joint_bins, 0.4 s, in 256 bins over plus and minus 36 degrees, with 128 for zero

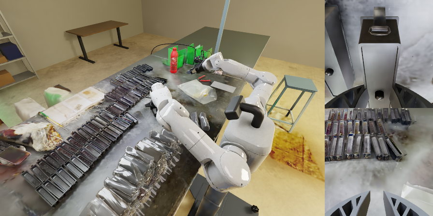R joints -43 8 60 -107 115 48 -27, 490 -452 243, 82 -7 -57, -9 -100 0, 15. L joints 158 99 -138 -53 31 -41 -14, 590 -130 60, 40 -28 -87, 57 82 0, 28. Camera 30 562 819, 44 -62 -65, -82 -57 0

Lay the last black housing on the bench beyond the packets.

128 128 128 128 128 128 128 45 132 128 129 128 130 132 128 0
